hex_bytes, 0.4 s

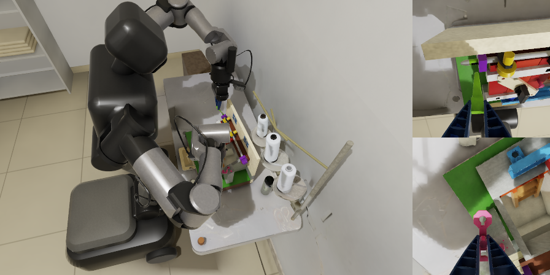R 56 914 508, 13 99 6, 17 -9 98, 8. L 54 852 813, 0 99 -12, 23 -11 -97, 14. Camera 1085, 0 80 59, 100 0 0

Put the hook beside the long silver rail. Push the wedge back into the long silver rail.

6669487348A1777302FFF7FE7F28037FF8017FDFFF
